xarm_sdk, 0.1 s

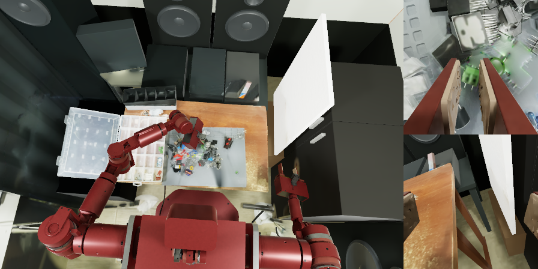R 336 -413 108, 93 0 -37, -12 -94 -32, 74. L 469 -1 21, -9 -42 -91, -98 21 0, 11. Camera 69 -12 1311, 32 1 -95, 7 -100 1
right.set_servo_cartesian([336.2, -412.9, 108.2, -139.1, -60.8, -44.6])
right.set_gripper_position(850)
left.set_servo_cartesian([468.6, -0.9, 20.8, -180.0, -25.2, -102.2])
left.set_gripper_position(130)

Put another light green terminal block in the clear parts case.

right.set_servo_cartesian([336.2, -412.9, 108.2, -139.2, -60.7, -44.4])
left.set_servo_cartesian([468.4, -1.1, 26.7, -180.0, -25.2, -102.2])
left.set_gripper_position(0)
